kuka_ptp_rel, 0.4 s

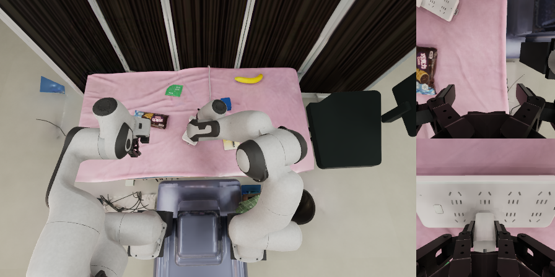R joints -4 32 29 -126 9 173 82, 556 33 65, 19 36 -91, -89 46 0, 26. L joints 1 -40 1 -153 -1 113 44, 334 252 315, 0 -1 -100, -100 -3 0, 85. Camera 48 -40 1188, 34 0 -94, 3 -100 1

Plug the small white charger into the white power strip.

R: PTP_REL {A1 0.27, A2 1.34, A3 -0.35, A4 -0.12, A5 -0.24, A6 1.45, A7 -0.24}
R: GRIP(0.2)
